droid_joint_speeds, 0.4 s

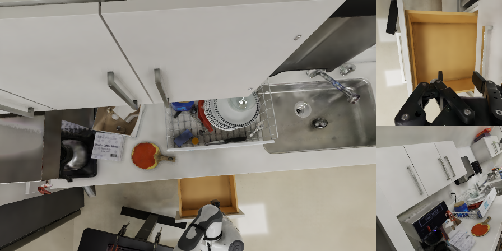R joints -18 35 -25 -118 50 142 -6, 440 -369 20, 17 18 -97, 95 21 21, 60. Camera 670 -182 1167, 16 3 -99, 19 -98 1

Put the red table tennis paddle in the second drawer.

[0.31, -0.16, -0.03, -0.21, -0.08, 0.23, 0.28, 0.32]
